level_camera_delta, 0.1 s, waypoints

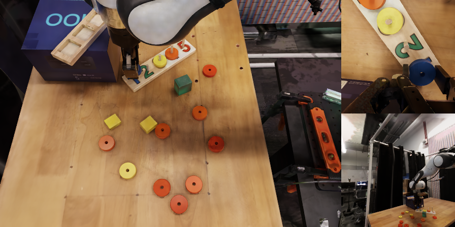R -88 504 378, 1 100 0, 6 0 -100, 36. Camera 552, 0 89 45, 100 0 0

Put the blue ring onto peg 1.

R500507498500500500465
